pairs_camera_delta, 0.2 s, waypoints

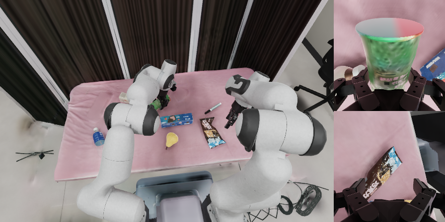R 343 66 1127, -33 72 61, -33 51 -79, 85. L -61 -41 1324, -25 71 65, 66 62 -42, 66. Camera 1135, -3 -56 -83

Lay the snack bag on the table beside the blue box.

R: position x=-4 y=+1 z=-3 rotation rx=-0.4 ry=-4.9 rz=-11.7 grip=-1 | L: position x=-1 y=-21 z=-47 rotation rx=-1.4 ry=+0.3 rz=+0.3 grip=-40
